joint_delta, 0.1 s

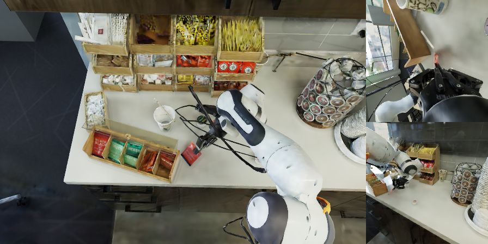R joints 140 -42 -135 -95 8 97 140, 537 100 47, -48 57 -66, 43 -51 -75, 3. Camera 126 120 1112, 45 4 -89, 10 -100 1

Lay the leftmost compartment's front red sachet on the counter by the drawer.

R499499501502498499500497
